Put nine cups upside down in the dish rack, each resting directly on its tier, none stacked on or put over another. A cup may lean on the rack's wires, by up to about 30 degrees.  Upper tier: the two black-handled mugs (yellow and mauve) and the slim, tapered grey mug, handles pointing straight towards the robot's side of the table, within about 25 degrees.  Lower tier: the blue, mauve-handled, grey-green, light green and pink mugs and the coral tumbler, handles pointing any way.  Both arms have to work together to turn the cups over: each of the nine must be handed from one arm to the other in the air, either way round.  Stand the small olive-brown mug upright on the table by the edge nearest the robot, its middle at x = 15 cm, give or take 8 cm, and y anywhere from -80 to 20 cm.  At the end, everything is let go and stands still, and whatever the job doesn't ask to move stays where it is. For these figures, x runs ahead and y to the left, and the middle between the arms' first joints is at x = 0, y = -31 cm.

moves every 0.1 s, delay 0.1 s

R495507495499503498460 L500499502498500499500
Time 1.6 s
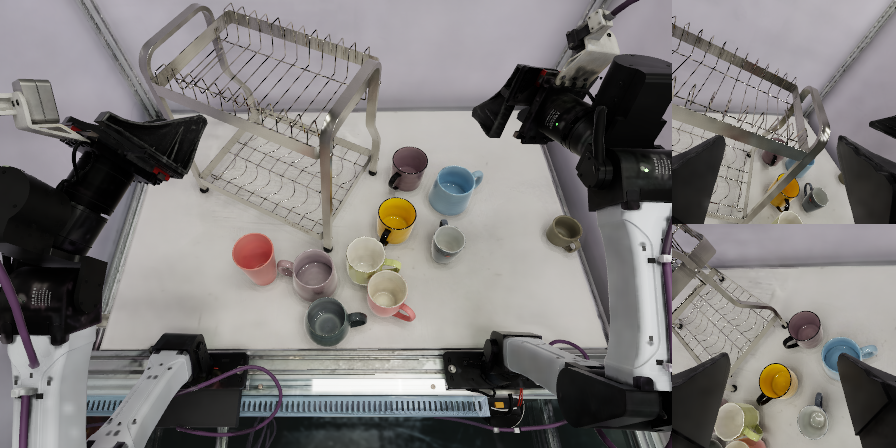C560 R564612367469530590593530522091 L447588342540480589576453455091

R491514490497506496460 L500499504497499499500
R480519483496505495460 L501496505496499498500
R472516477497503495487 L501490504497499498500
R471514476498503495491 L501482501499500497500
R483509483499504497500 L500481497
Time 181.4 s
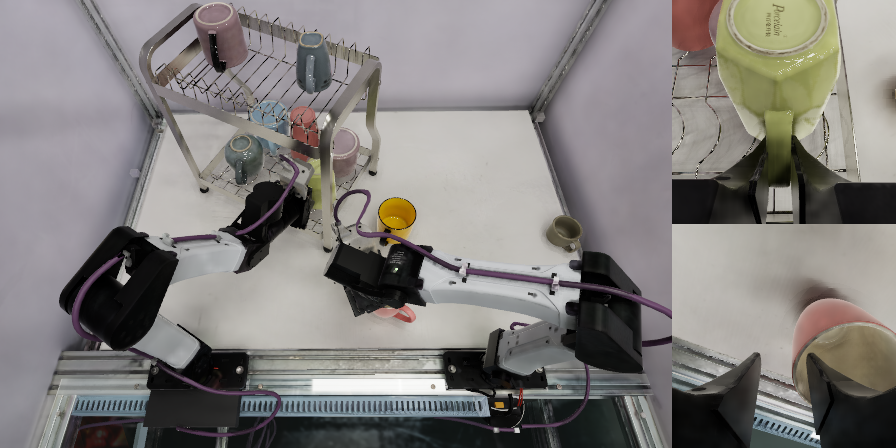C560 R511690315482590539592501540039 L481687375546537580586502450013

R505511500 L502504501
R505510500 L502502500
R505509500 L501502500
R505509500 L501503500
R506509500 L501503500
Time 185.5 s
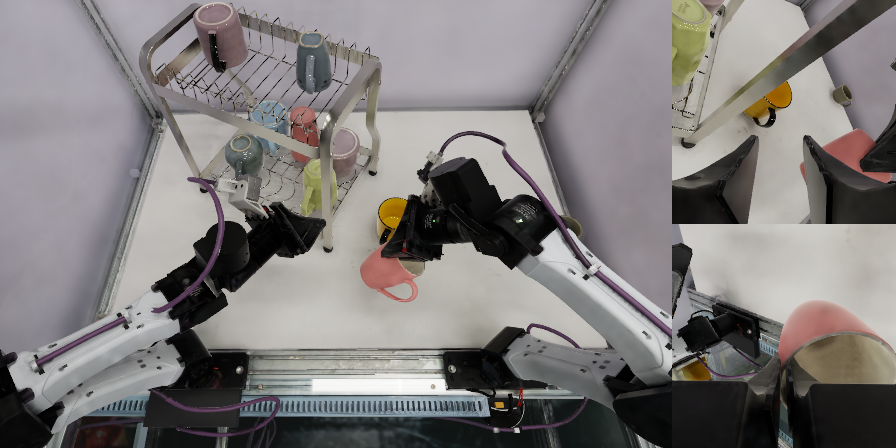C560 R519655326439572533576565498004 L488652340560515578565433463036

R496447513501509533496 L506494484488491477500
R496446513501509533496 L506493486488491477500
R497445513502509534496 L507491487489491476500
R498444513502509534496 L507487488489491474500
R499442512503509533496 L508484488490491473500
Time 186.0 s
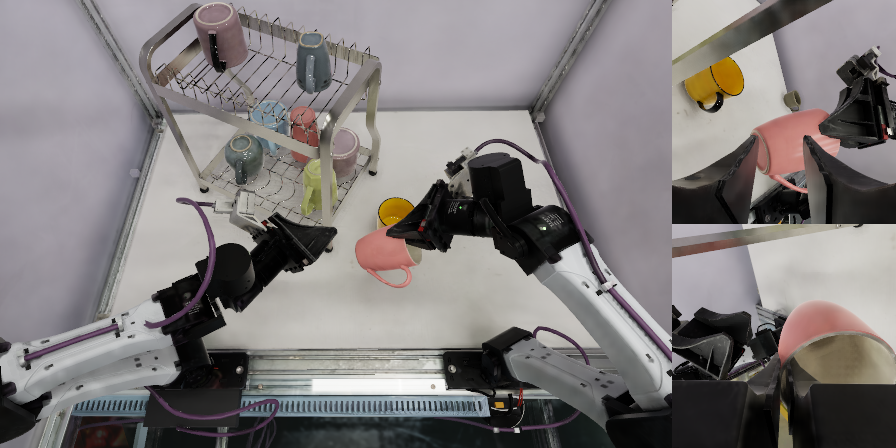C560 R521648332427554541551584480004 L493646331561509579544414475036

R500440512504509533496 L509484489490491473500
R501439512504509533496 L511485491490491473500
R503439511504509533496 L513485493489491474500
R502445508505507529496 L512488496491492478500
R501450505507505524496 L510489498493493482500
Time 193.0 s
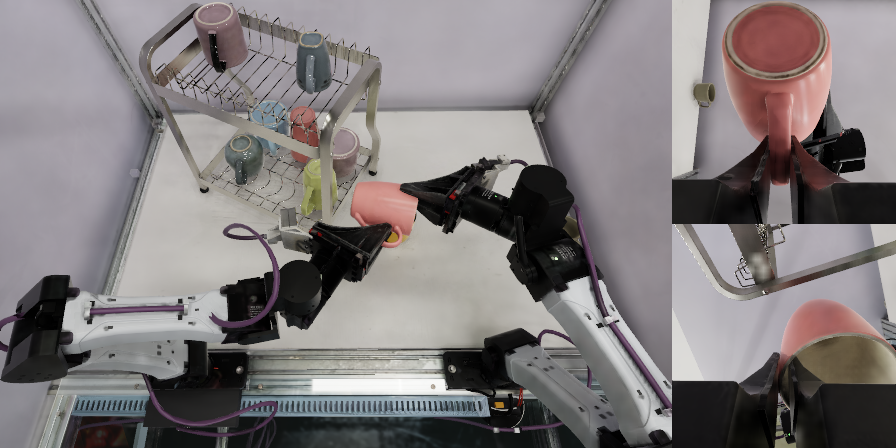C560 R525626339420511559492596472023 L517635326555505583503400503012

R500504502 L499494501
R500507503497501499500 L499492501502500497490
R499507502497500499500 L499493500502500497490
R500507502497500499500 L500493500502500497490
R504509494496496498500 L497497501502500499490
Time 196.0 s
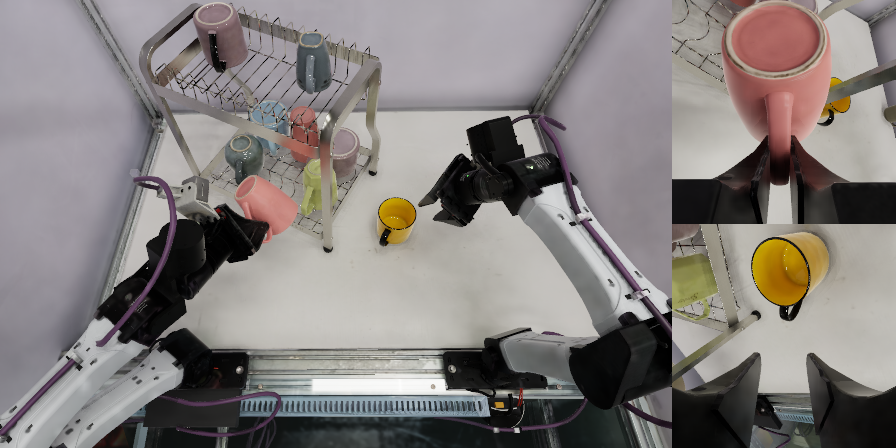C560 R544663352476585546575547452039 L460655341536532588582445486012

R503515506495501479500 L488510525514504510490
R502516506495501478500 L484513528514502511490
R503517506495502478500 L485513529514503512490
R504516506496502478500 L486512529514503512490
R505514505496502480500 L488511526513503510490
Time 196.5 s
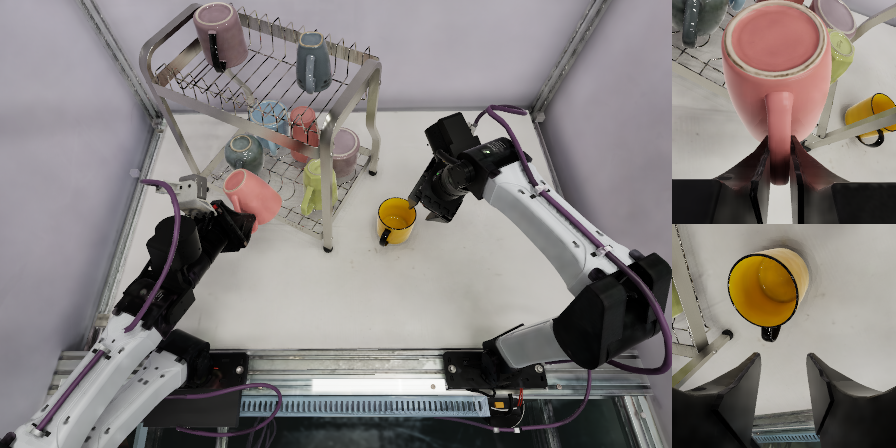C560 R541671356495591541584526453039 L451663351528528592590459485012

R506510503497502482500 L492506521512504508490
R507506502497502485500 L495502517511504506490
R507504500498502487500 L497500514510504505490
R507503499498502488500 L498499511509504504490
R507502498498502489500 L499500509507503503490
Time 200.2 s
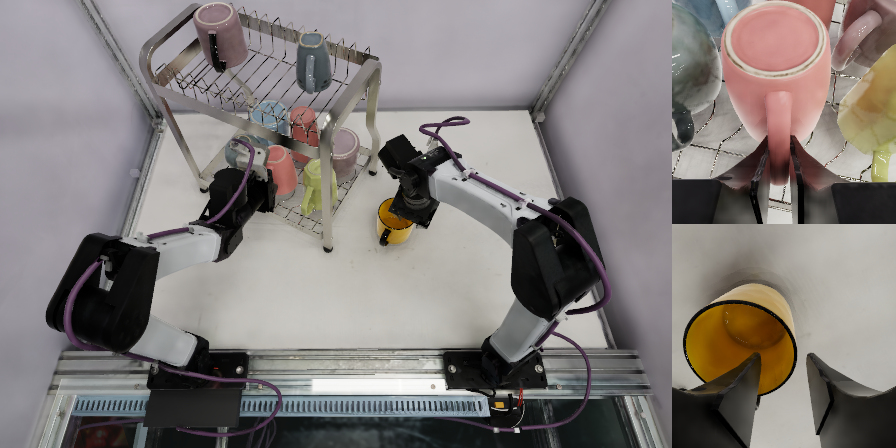C560 R540691362520591537587501451039 L459684385529536589595498469012

R504516500 L505498512504499501490
R505516499 L505498511504499500490
R505514499498498499500 L505497510504499500490
R504513499 L504498508503499500490
R504513499 L504501507
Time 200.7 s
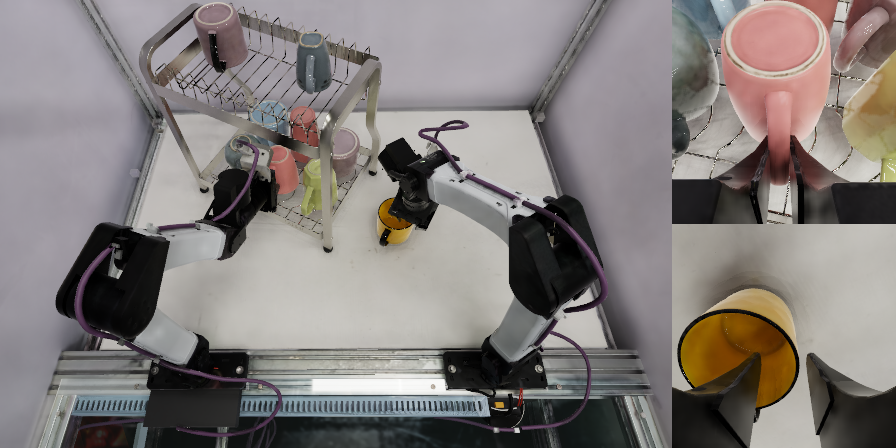C560 R540694362520591537587501451039 L459686386529535589595499469012

R504513498 L504503506
R505512497 L503503505
R505510497 L503503503
R504509498 L502502502
R504507498 L502502501
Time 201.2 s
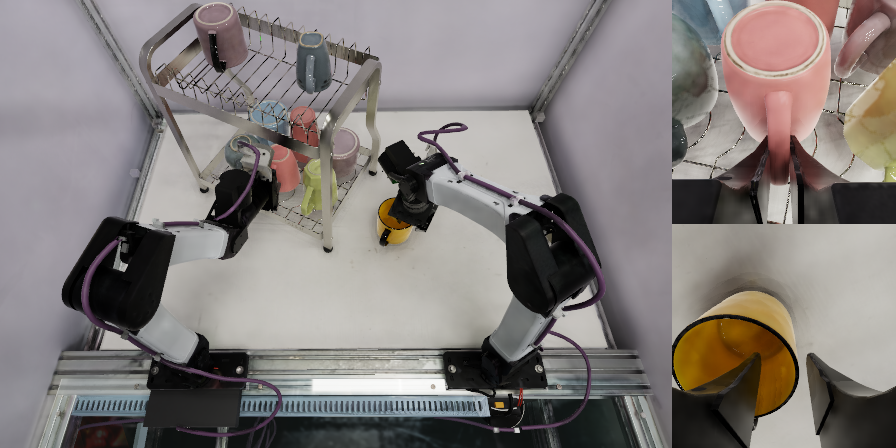C560 R540695362520591537587501451039 L460687388530533590595499469012

R504507498 L502502501
R504507497 L502502501
R503506497 L502502501
R501504498 L501502501
hold
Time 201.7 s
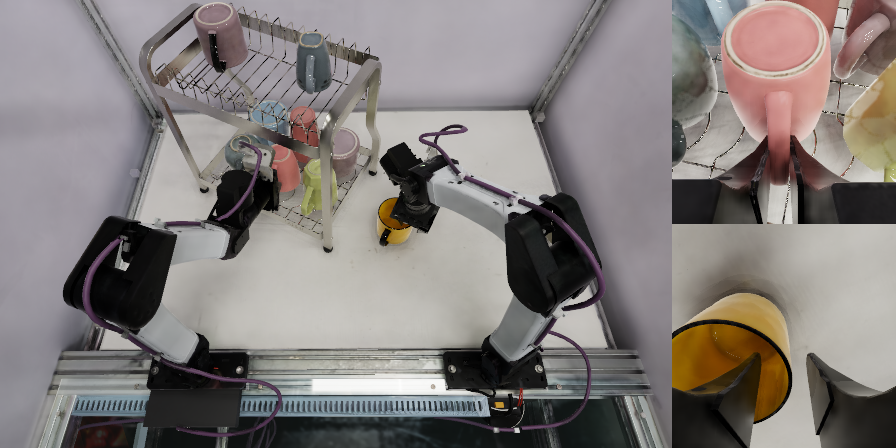C560 R541697362520591536588499452039 L460687388529532590595500470012

hold
hold
hold
hold
hold
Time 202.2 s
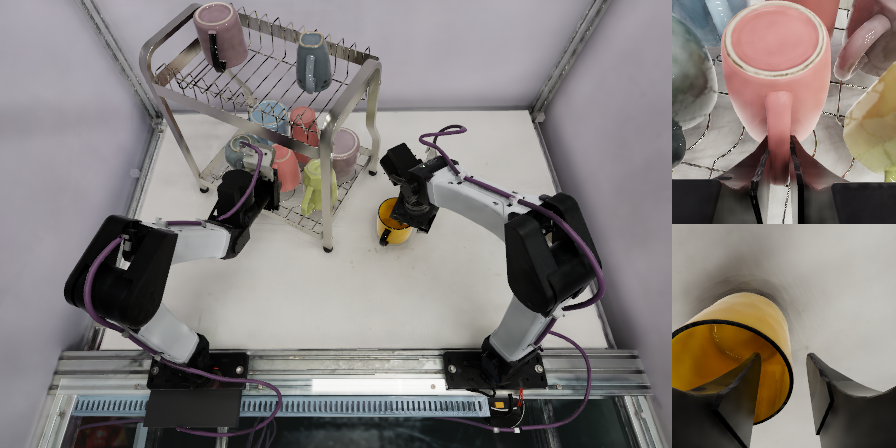C560 R541697362520591536588500453039 L460687388529532590595500470012

hold
L500502499
R500500500500501500460 L500502498499500500524
R500500500500501500460 L500502498499500500524
R500500500500501500473 L500502498499500500522
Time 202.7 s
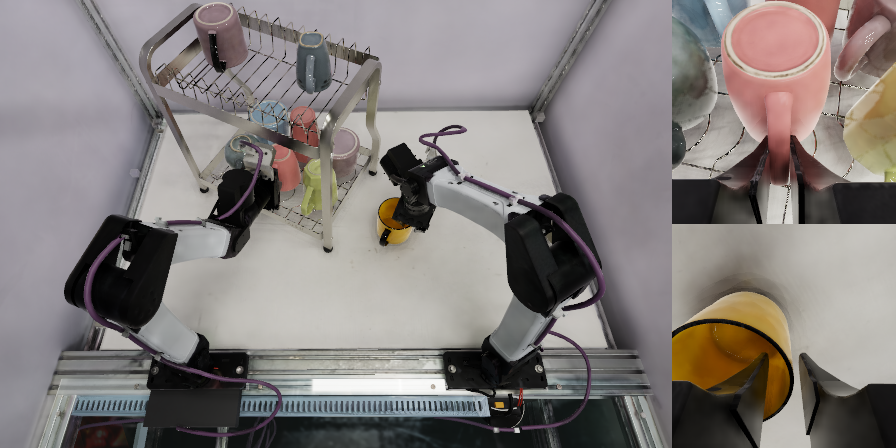C560 R541697362519591536588500452015 L460687389529532590595500470023

L499503498
L499504497
L499504497
L499504497
R502499497498501499496 L495502486496500501500
R504499494497500498496 L491501475493500502500
R504487493496500498496 L491490461492499498500
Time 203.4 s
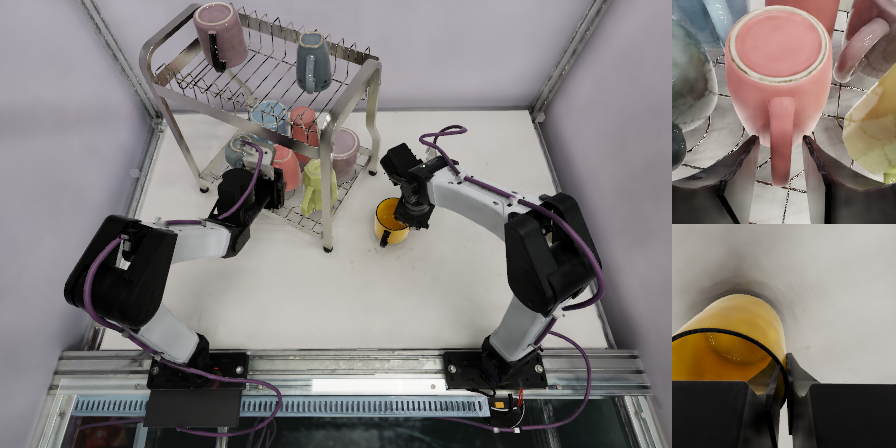C560 R541697362519591536588500452004 L460686388529533590595500470035

R504474493495500497496 L492481452492499493500
R496455495499499505496 L500478448491499486500
R485437503507498514496 L506481448489498482500
R479432505513497523496 L512488451487499478500
R478428502517496528496 L516494453485499476500
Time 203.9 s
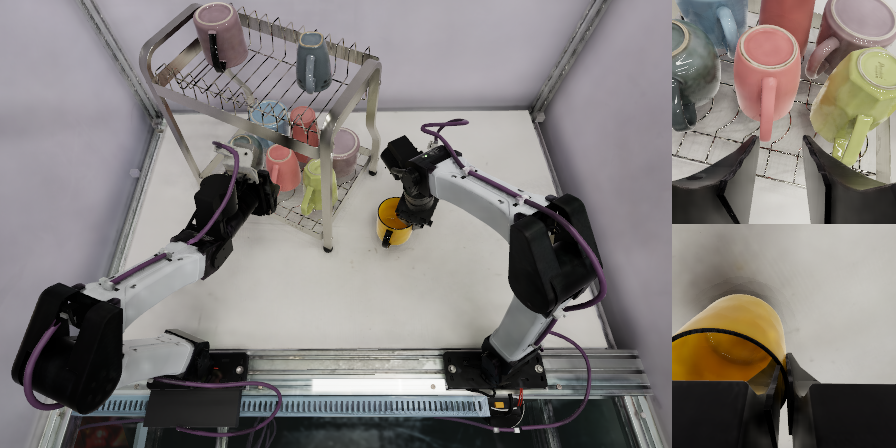C560 R541691359518593531588499453004 L460670374532528590595487470035

R478431500519496531496 L517497458485499475500
R478441498519495531496 L519497460485499474500
R478453496517494531496 L520496464485499473500
R476458497517494532496 L520496467486498473500
R474456499519494533496 L520495470486498473500
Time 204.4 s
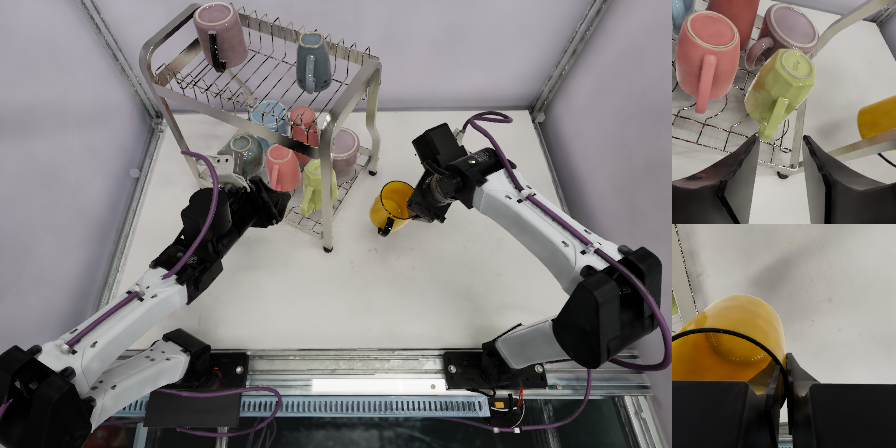C560 R538674355491589544584530456004 L469659360543523588584455470035

R473451501521494535496 L520495472486497474500
R471446502523494537496 L519494474486497473500
R471444503524494538496 L518493475487497473500
R471443503524494538496 L518492477488497473500
R471441502524493538496 L518492478488496473500
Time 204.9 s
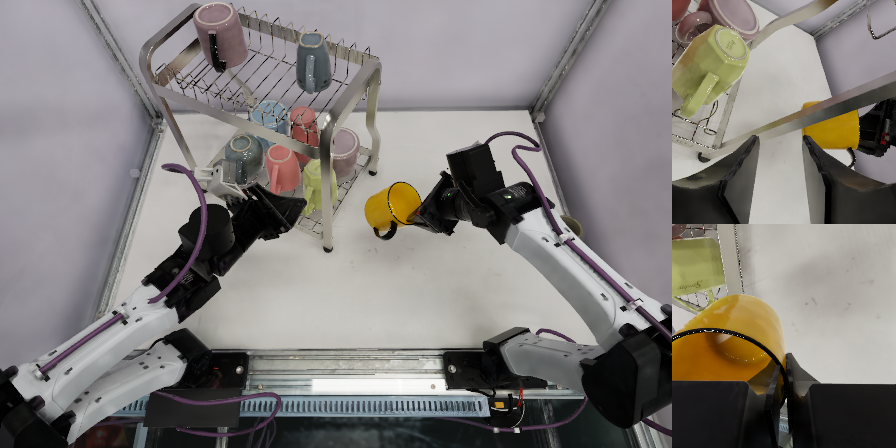C560 R535669350465576554572559463004 L479650349551515585563427475035

R471438502525493538496 L518491480489496473500
R472435501526493538496 L518488481490496472500
R474433499527493538496 L517485483491496471500
R476430497528492538496 L517482483491496471500
R478427495528492538496 L517480483491496470500
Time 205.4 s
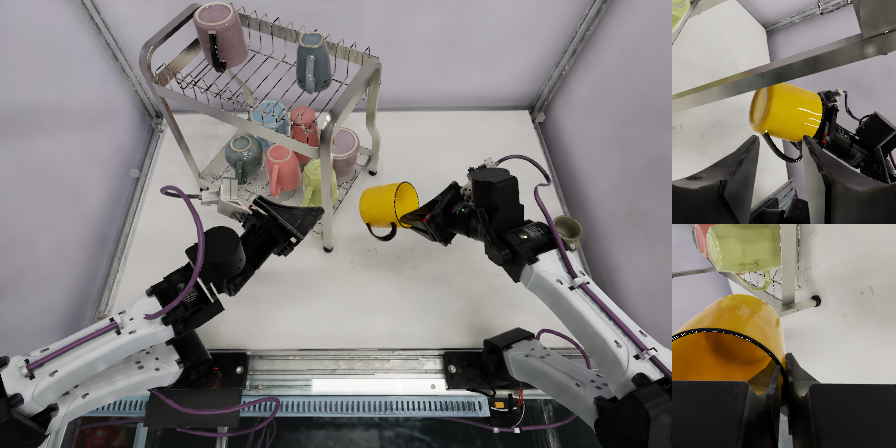C560 R530663347444553563549583473004 L488643339556507583536408484035

R479425493529492538496 L517480483491495470500
R481431492527493533496 L515487486492496476500
R484437492524493527496 L512495491493497482500
R487443492522493522496 L508500495495497488500
R489447492520493519496 L506504497496497491500
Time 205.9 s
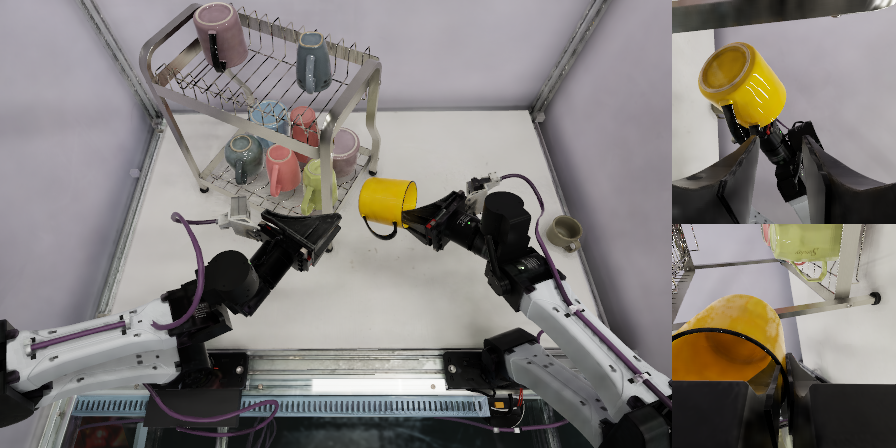C560 R527657346433527569523596484004 L497635330557497582507401491035

R489451490519493516496 L507507496496499494500
R490454489518494514496 L507509495497500496500
R491454489518494513496 L506510496497500498500
R492456489518494513496 L506510496497500498500
R493457491517495513496 L507511496497500499500
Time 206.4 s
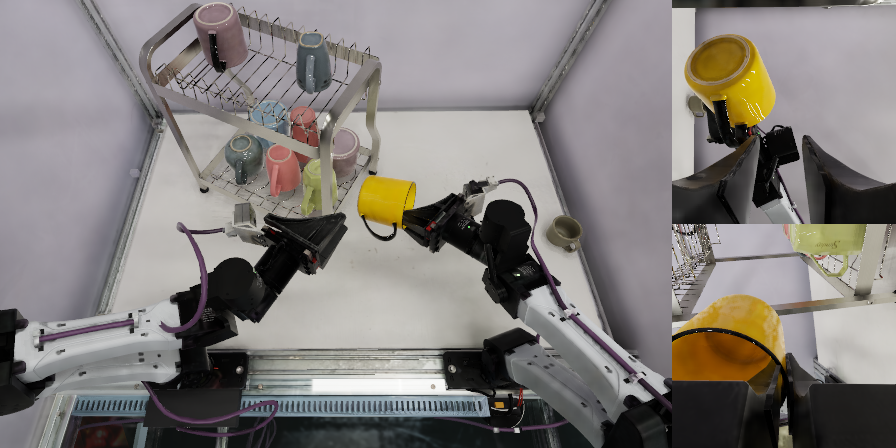C560 R525656345430519569514598488004 L499633328556493583497400494035

R493458491517495512496 L506512497
R493457491517495511496 L504512499
R494457492517495509496 L502511501
R495457493516495509496 L500510502
R495458493516495508496 L501511501
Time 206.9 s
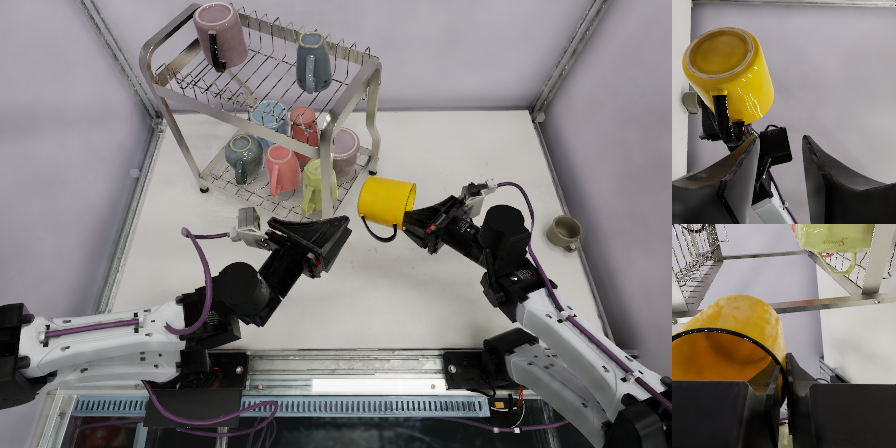C560 R525655344429515569511599490004 L500633327556493583494400495035

R495460493515496508496 L501512501
R496466495513497506496 L501511501
R497473498511498505496 L501511501
R499480501508500503496 L500507500
R501486503506501502496 L500503500
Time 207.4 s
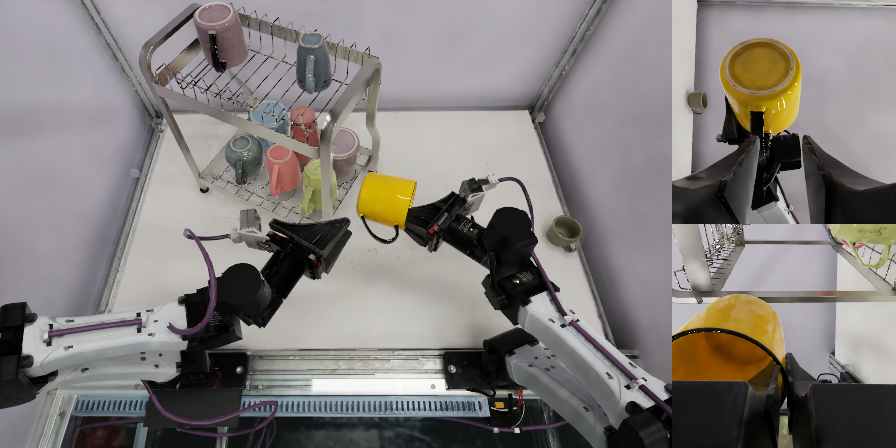C560 R523648342425504566505600499004 L501635327556495583496400496035

R501491503503501501496
R501494503
R501497503
R501500503
R501503503
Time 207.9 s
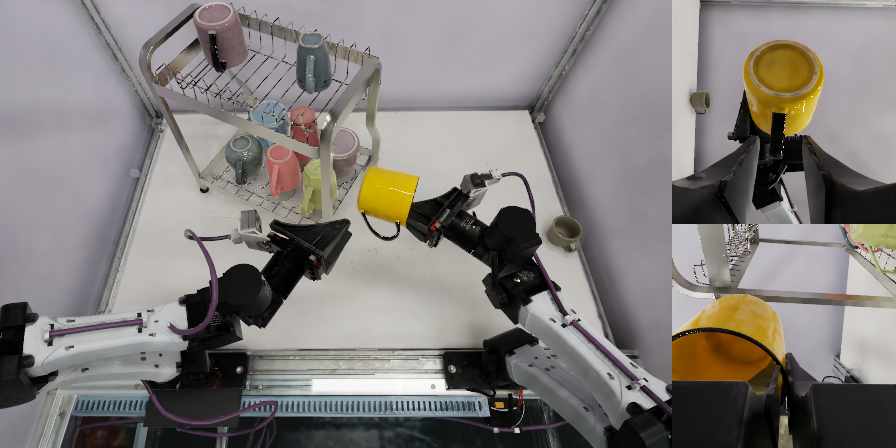C560 R523644342425499566503600505004 L501636327556495583497400496035

R501504502
R501504502
R500503501
R500503500
R500502500
R501502501
R501502501
R500502500
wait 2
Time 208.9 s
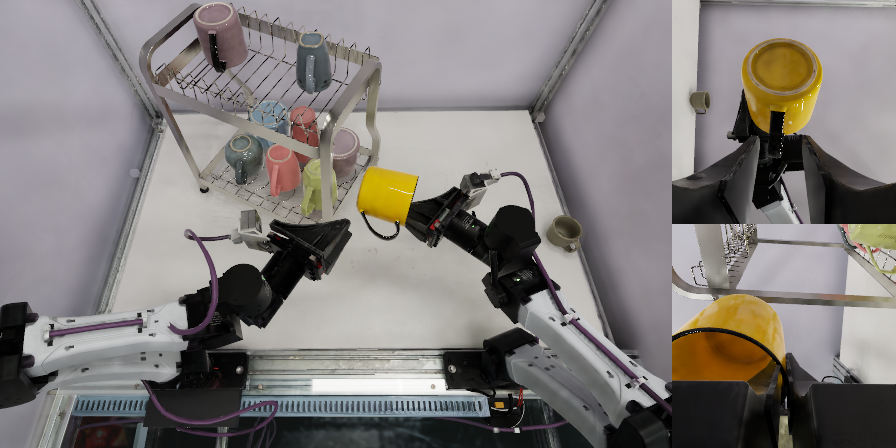C560 R523645342425500566504600504004 L501636327556495583497400496035

hold
hold
hold
hold
L502496499502502498509
L503493499505503497509
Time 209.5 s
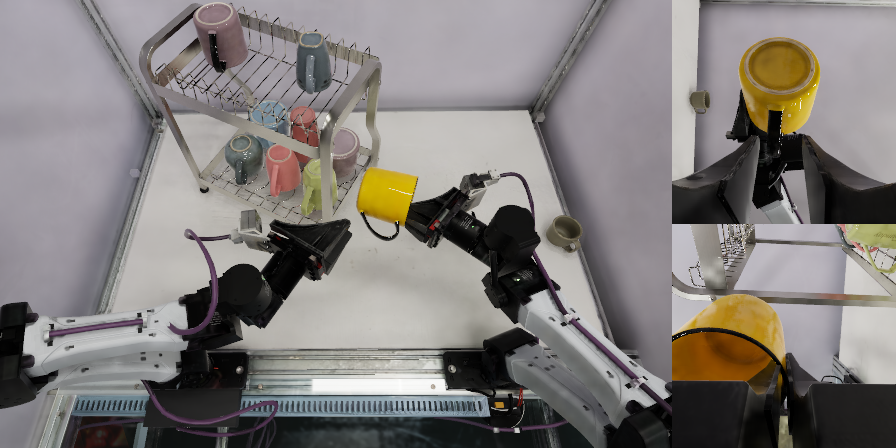C560 R523645342425501566504600503004 L501636327556495583497400496036

L504496500507503498507
L503502503508502499500
L510507508507501502500
L515506510505500502500
L518502510503500501500
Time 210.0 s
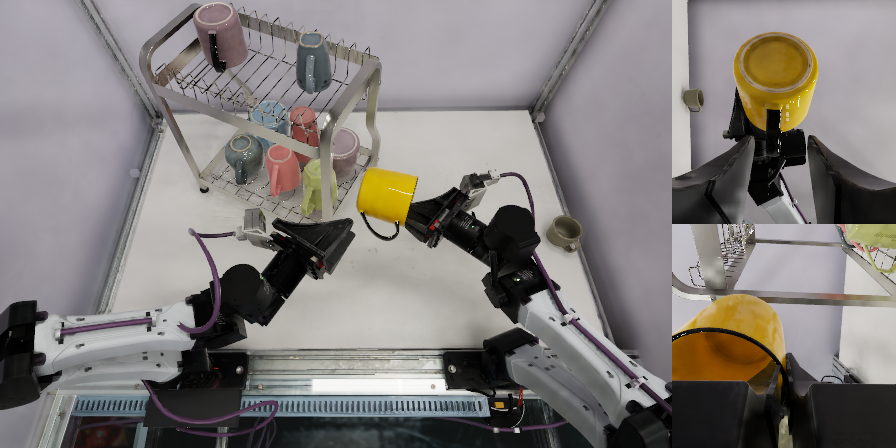C560 R523645342425501566504600503004 L503636328559490580495400492044

L516496509
L513488508503499498500
L511482508504499496500
L510483507503499496500
L509486507503499497500
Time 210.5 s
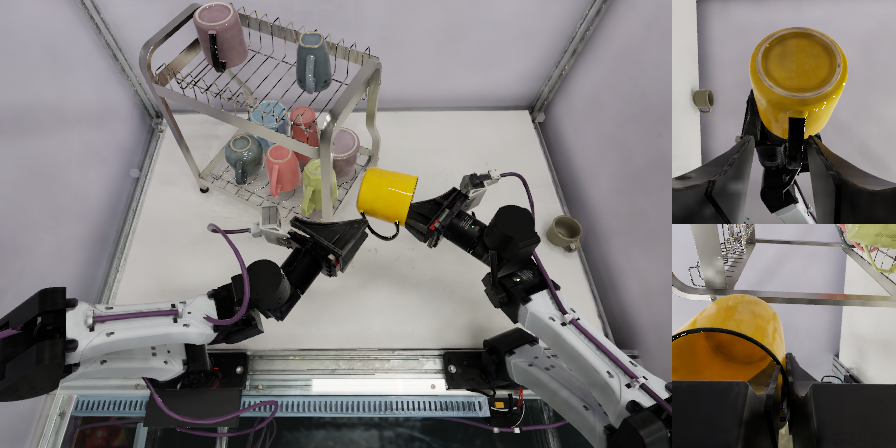C560 R523645342425501566504600503004 L508640330560492580498400492044

L509487508503499498500
L509486507503499498500
L507487506503499498500
L504487505503499498500
L502487504503499498500
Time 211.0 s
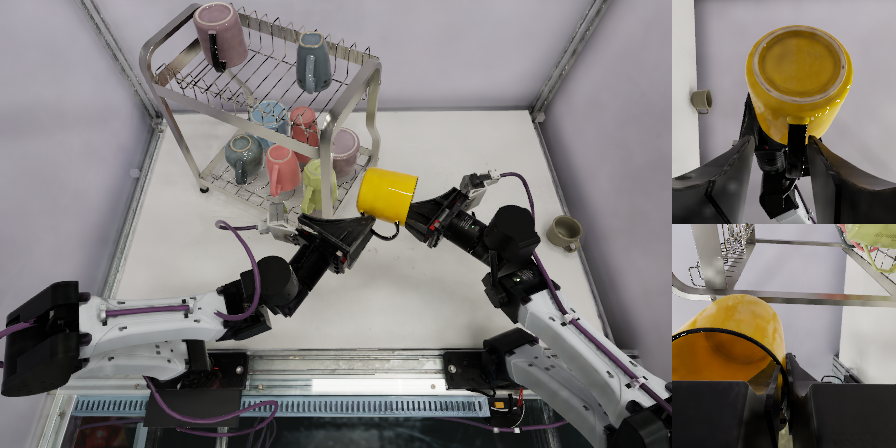C560 R523645342425501566504600503004 L511640331560492580498400492044

L501488504502499498500
L501488504502499498500
L501488504502499498500
L501490503502499498500
L501495502
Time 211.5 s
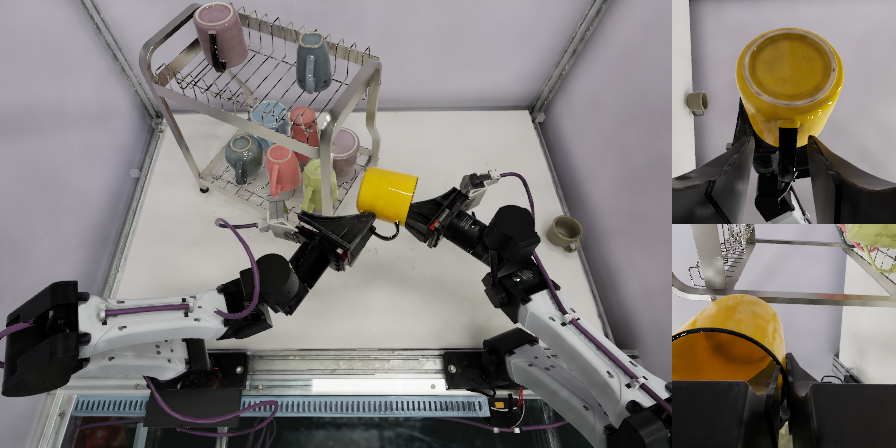C560 R523645342425501566504600503004 L511637332559491580497400491044

hold
hold
hold
hold
L500499500500500500460
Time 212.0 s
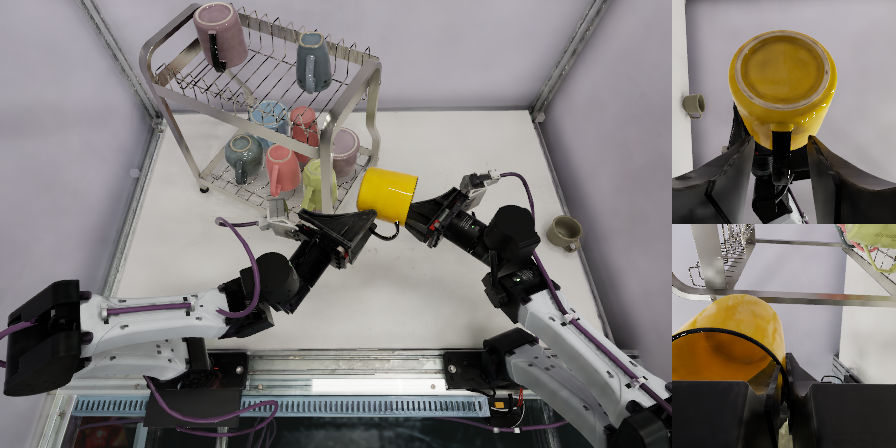C560 R523645342425501566504600503004 L511637332559489580497401490044

L500500500500500500460
L500500500500500500468
L500500500500500500487
L500500500500500500487
L500500500500500500487
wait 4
R500500500501500500536
R500500500501500500536
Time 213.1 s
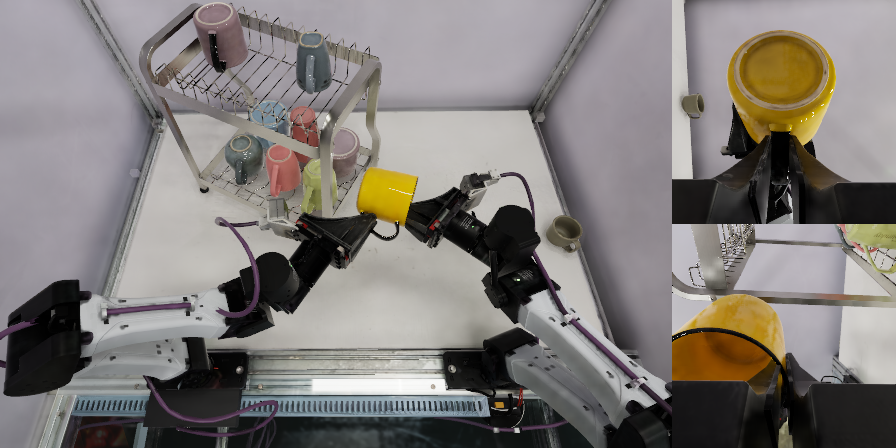C560 R523645342425501566504600503006 L511637332559489580496401489013

R500501500500500500531
R500509501497500498500 L499495499
R500510501497500498500 L499495499
R500510501497500498500 L499495499
R500510501497500498500 L499495499
R503513493495496498500 L496502503500499500490
R506516485494492497500 L492508506499499502490
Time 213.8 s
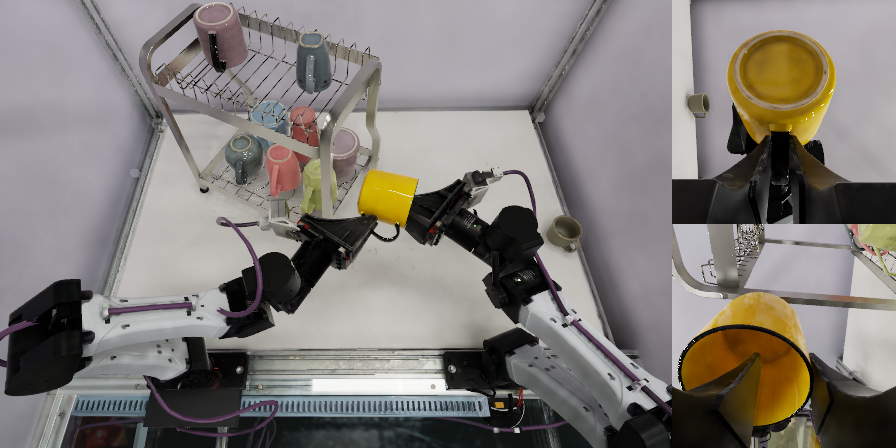C560 R523642342425497566502600506039 L512638332559491580498401490013

R519517478494491497500 L484505502500497508490
R528518472494491498500 L477502496501494514490
R525518474495491498500 L477502493501494515490
R525525478493492494500 L477494489503493515490
R526535484489493489500 L480486487503494513490
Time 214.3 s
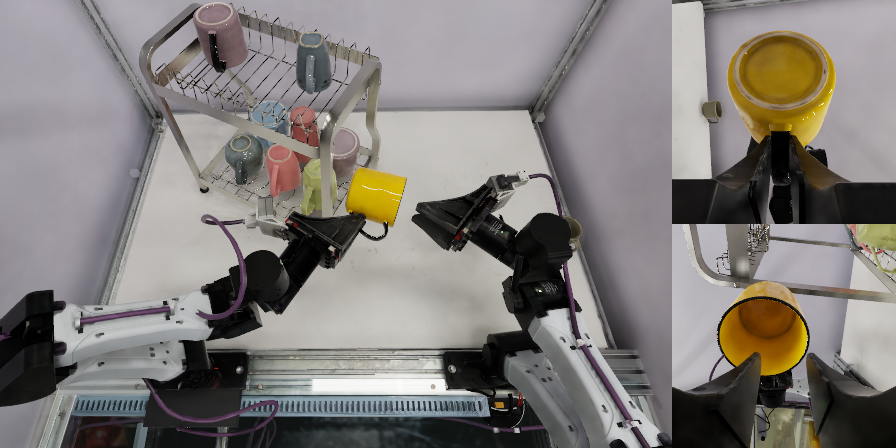C560 R534641337424496565502600510039 L506637332556495582507401489013

R531542488487495486500 L481477484504494513490
R536535492489498484500 L477463484506494511490
R535530493491498482500 L473457486507492511490
R528528494491497484500 L474465490506492511490
R527530495489497484500 L473468492506492513490
